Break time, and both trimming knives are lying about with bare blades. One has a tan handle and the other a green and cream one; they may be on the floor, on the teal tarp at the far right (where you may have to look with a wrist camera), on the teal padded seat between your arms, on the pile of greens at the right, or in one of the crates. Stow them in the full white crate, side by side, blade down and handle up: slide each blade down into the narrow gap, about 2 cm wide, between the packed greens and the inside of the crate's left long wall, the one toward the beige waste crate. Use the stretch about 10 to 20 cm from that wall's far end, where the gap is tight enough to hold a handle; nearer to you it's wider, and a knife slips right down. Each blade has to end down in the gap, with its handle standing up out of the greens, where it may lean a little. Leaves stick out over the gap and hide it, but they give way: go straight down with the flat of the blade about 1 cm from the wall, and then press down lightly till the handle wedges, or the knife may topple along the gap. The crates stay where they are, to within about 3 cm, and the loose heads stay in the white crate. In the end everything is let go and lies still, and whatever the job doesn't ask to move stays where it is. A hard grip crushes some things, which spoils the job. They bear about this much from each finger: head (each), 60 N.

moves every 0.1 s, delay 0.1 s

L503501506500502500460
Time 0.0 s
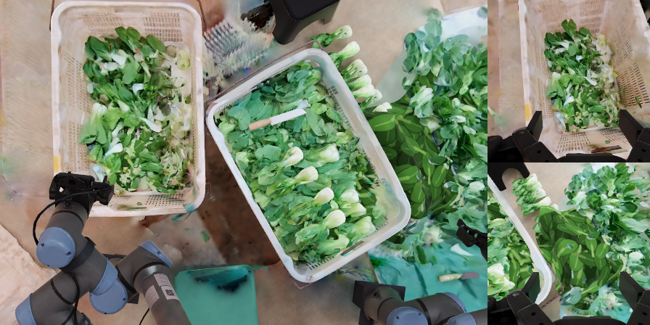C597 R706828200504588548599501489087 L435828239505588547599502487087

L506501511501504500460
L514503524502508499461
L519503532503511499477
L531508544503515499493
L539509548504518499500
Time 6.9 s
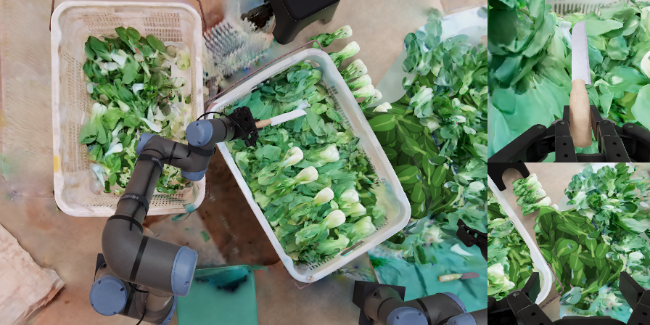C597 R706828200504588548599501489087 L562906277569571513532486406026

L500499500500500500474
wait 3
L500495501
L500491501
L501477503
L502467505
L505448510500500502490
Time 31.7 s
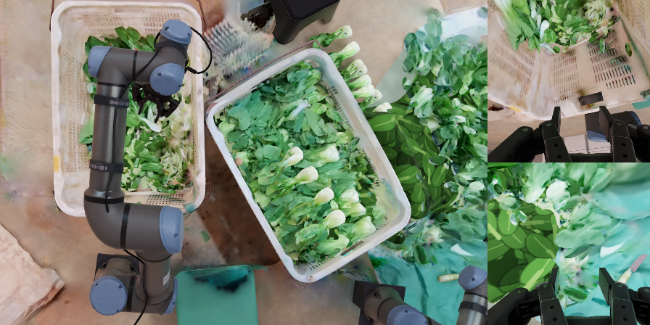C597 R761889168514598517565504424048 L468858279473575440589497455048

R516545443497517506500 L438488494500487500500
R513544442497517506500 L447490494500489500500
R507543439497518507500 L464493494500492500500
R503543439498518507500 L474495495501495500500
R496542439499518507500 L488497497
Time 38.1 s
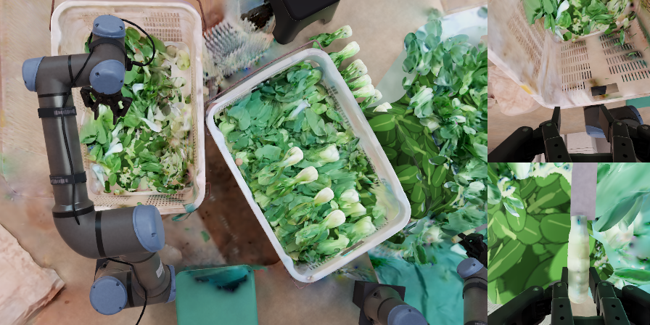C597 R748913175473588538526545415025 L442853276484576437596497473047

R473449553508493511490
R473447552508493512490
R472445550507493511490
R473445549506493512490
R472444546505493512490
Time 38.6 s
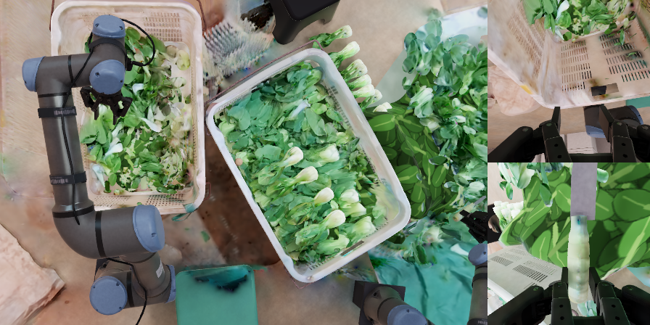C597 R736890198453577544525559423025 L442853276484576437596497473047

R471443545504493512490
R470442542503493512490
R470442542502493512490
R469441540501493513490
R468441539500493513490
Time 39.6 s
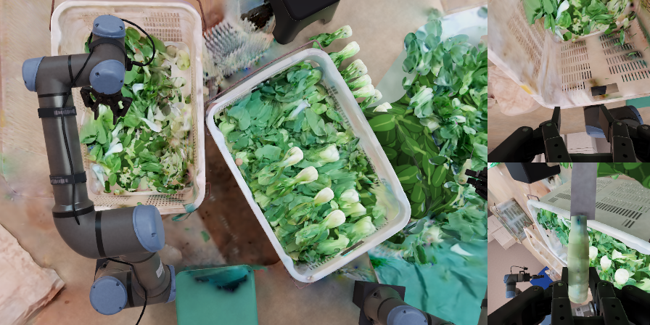C597 R706838234419550530515567428025 L442853276484576437596497473047

R452459533486489514490
R447476527481488513490
R445488523478486512490
R445510510474485510490
R445521502472483509490
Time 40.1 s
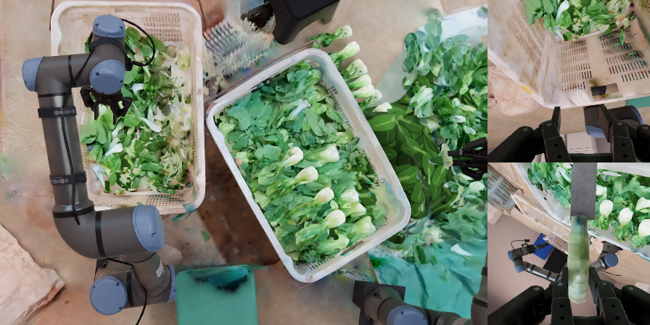C597 R683825247407536501518548414025 L442853276484576437596497473047

R448536485470481508490
R451539477470480507490
R461541471473482506490
R469538473476484505490
R483537481484489504490
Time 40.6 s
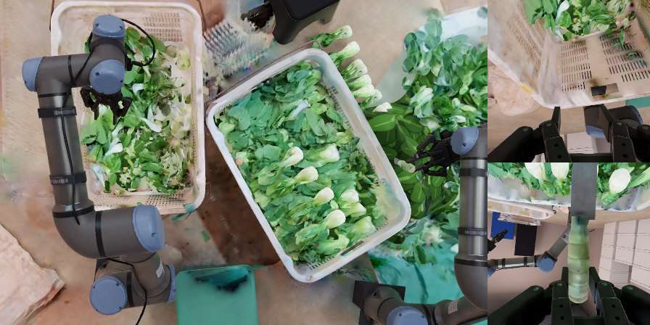C597 R661840238409517461541510409025 L442853276484576437596497473047

R491537487490493503490
R499534495496498501490
R501531499
R502522501
R502516501
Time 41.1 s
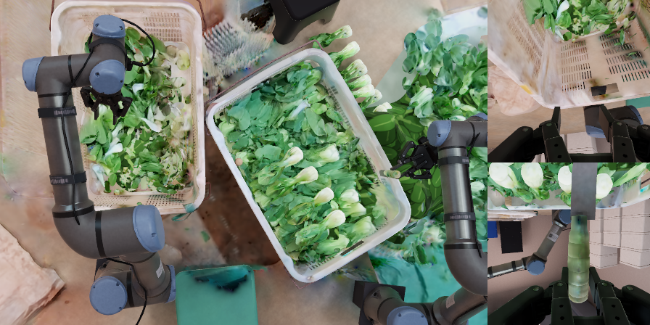C597 R658854234413509452548500412025 L442853276484576437596497473047

R501507501
R501504501
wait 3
R502501501
R504502502
R508503504500500501490
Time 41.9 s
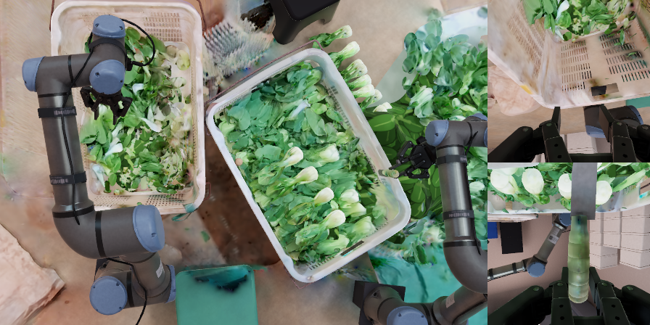C597 R659858234413509452548500412025 L442853276484576437596497473047

R511504506499500502490
R514504508500500501490
R514505508
R512505506503499494490
R509505503505499490490
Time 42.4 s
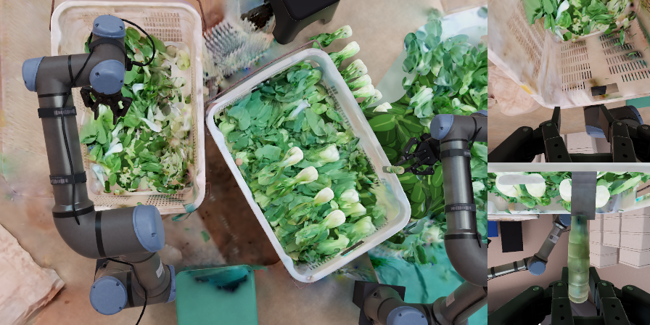C597 R664860237413509452548500412025 L442853276484576437596497473047

R505502501509499484490
R502500499510500481490
R500499500511500479490
R499499499511500478490
R500499500512500478490
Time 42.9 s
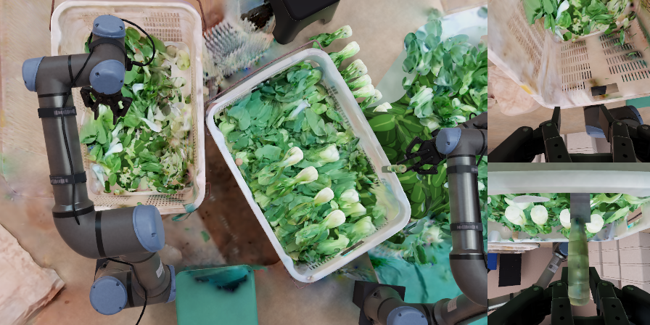C597 R666862238419538455549499413025 L442853276484576437596497473047

R500499499512500478490
R500498500512500479490
R499498500512500479490
R498491499510500482490
R496484499509500484490
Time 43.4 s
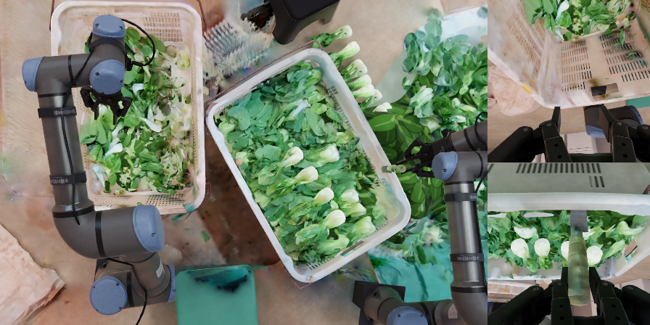C597 R666861238438570465549500413025 L442853276484576437596497473047

R491471499506500490490
R487463499504500493490
R478458505502500496490
R470459511501500497490
R457465522501499496490
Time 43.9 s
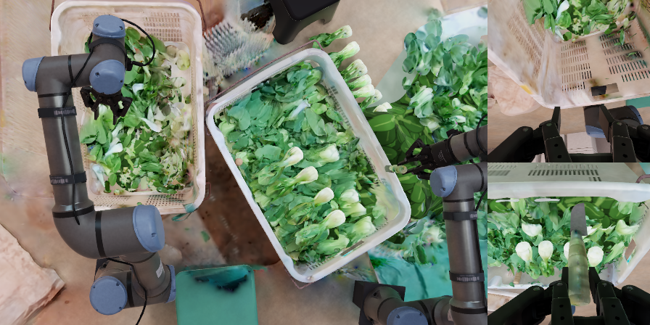C597 R661848239448581471548499412025 L442853276484576437596497473047

R449473529500499496490
R439482533501499495490
R436487532501500495490
R431494529502499495490
R430497527502499495490
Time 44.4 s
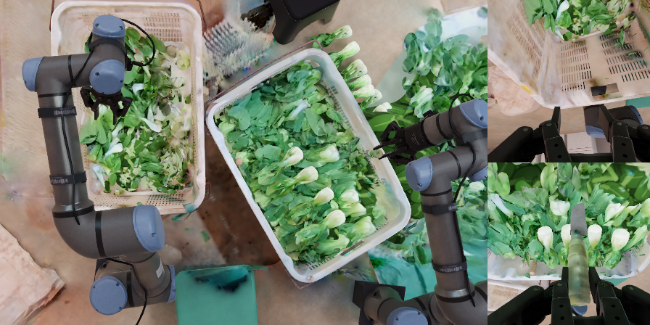C597 R636837252454584472549497413025 L442853276484576437596497473047

R428503522502500496490
R428506520502500496490
R427510515502500497490
R426512513502500497490
R426514509
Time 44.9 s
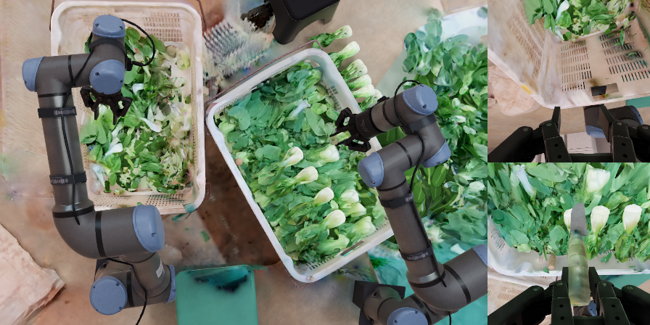C597 R603840261460588474549497413025 L442853276484576437596497473047

R426516507502500498490
R426517502
R426518499502500498490
R427518495502501499490
R427518493
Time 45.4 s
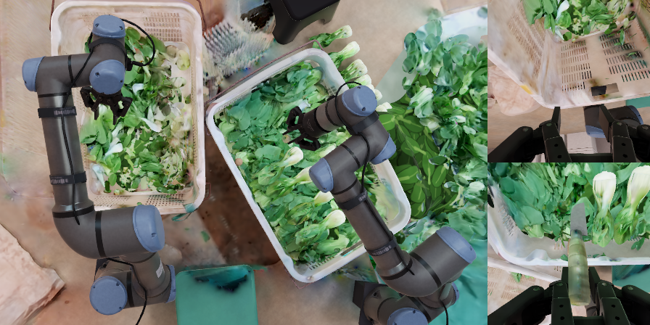C597 R570847262462590477549498413025 L442853276484576437596497473047

R430519489
R434519488501501501490
R448523488499501505490
R459524490496501509490
R478525493493500512490
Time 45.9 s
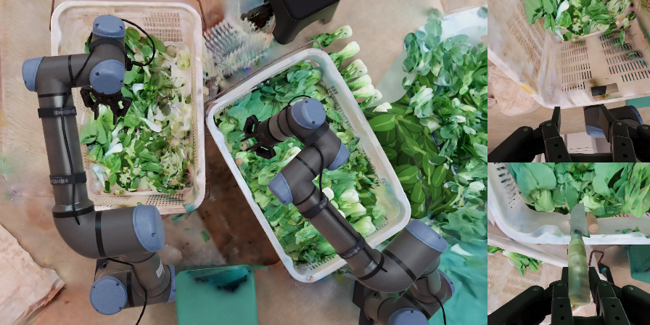C597 R541856257459589478547500412025 L442853276484576437596497473047

R489522495493500512490
R499517498495500510490
R500508498497500508490
R500501499499500504490
hold
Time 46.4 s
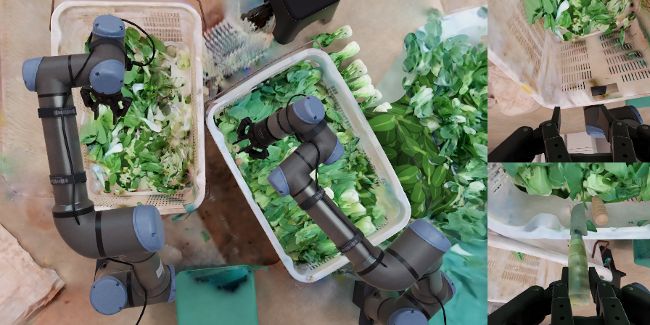C597 R537865255447579471547499412025 L442853276484576437596497473047

R500496500
R500497500
R500497500
R500497500
hold
hold
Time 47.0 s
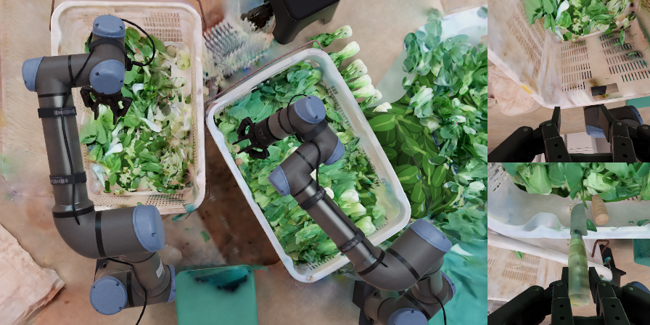C597 R537865255446579471547500412025 L442853276484576437596497473047

hold
hold
R501501500499499502490
R501503500498499503490
R502505500498499504490
R503507501497499504490
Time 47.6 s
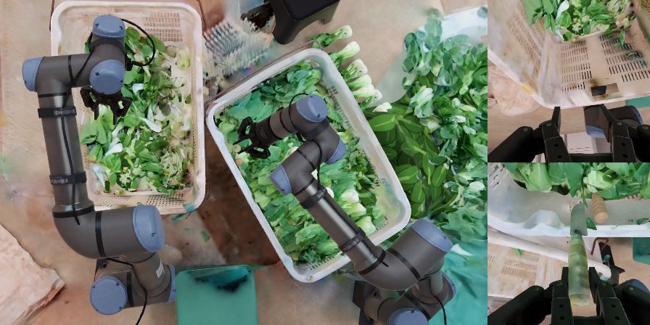C597 R537864255445577470548500412025 L442853276484576437596497473047

R503509501497498505490
R503507502497498506490
R502510501497499505490
R502511501498499503490
R501513500
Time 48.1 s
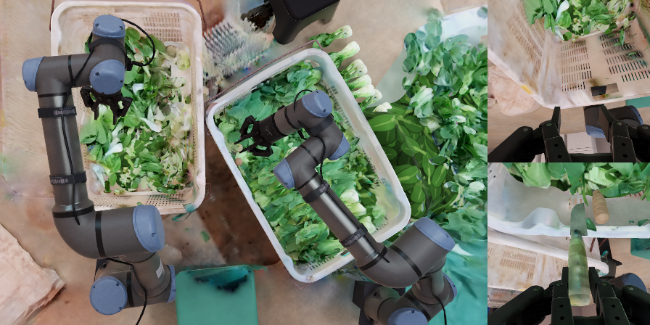C597 R539866256439571465550500413025 L442853276484576437596497473047

R501515500
R500515500
R500515501
R500515500
R500516500499500501490
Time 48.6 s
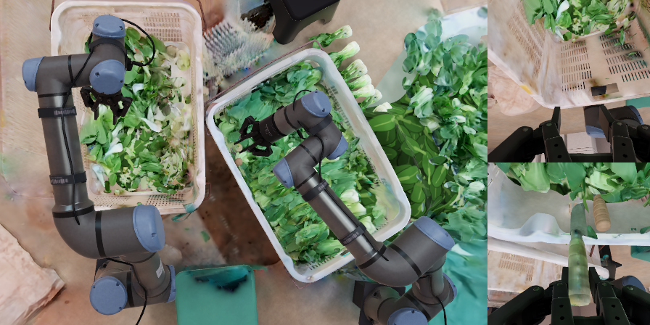C597 R539870256439571465550501414025 L442853276484576437596497473047

R500516500
R499515500
R499515500499500500490
R499515500
R499515499498500501490
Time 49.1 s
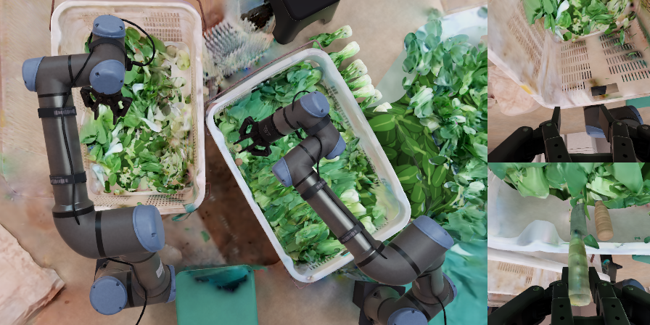C597 R539875256438570464550501414025 L442853276484576437596497473047

R500515499
R500515499
R499514500
R499514500
R498514499
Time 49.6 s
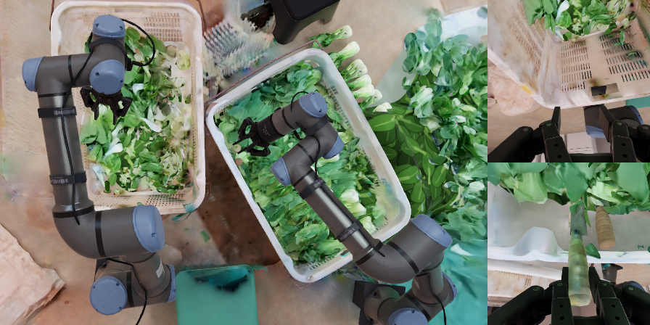C597 R539880256437569464550500414025 L442853276484576437596497473047

R499514499
R498514499
R498514499
R498515498
R498514498
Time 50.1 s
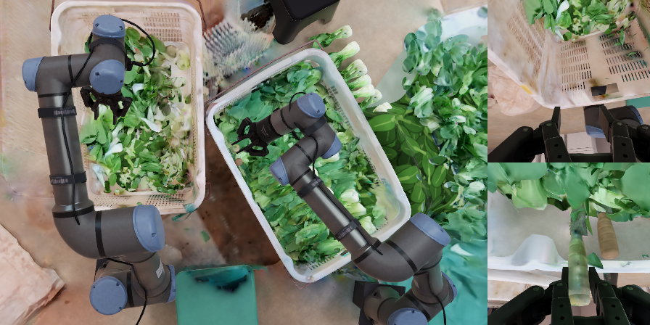C597 R538884256437569464550500414025 L442853276484576437596497473047

R499513498
R499511499
R499510498
R499509499
R499509499
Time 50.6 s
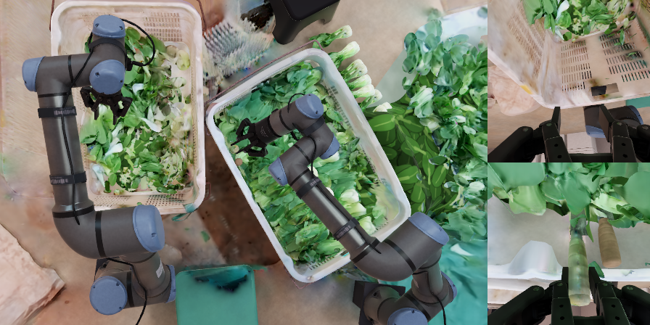C597 R538887255437569464550500414025 L442853276484576437596497473047

R499510499500500499490
R499510499
R499510498
R499509499
R499510499
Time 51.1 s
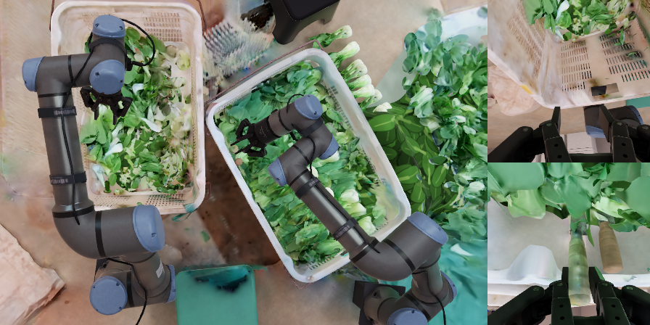C597 R538889255437569464550501414025 L442853276484576437596497473047

R499509499
R499509499
R500509499
R500510499
R500510499
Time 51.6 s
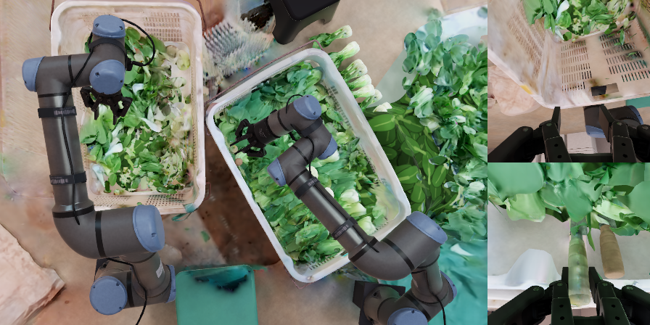C597 R537891255437569464550501414025 L442853276484576437596497473047

R500510499
R500509499
R500508499
R500509499
R500509499
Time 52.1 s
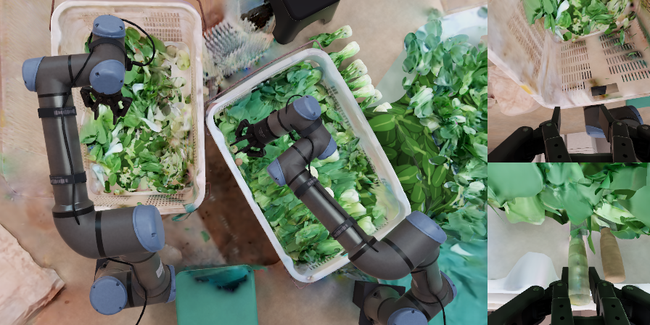C597 R537892255437569464550501414025 L442853276484576437596497473047

R500509499
R500510499500500498490
R500510499
R501511499
R501510499498499499490
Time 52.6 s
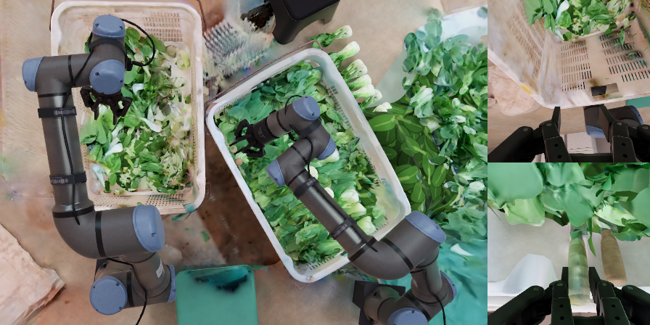C597 R537893255437569464550501414025 L442853276484576437596497473047

R501511499497499499490
R500500500500500500490
R500500500500500500490
hold
hold
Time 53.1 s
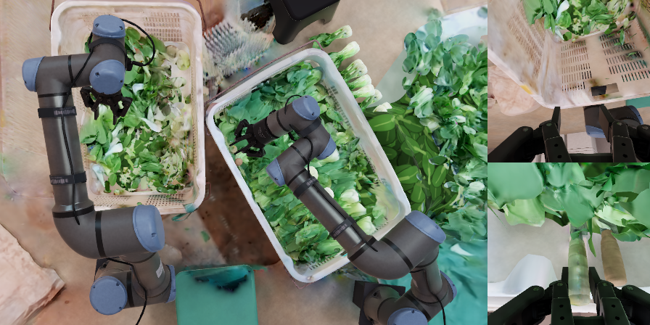C597 R537893255438569464551501414025 L442853276484576437596497473047

hold
hold
R500501500500500500514
R500501500500500500510
R500501500500500500510
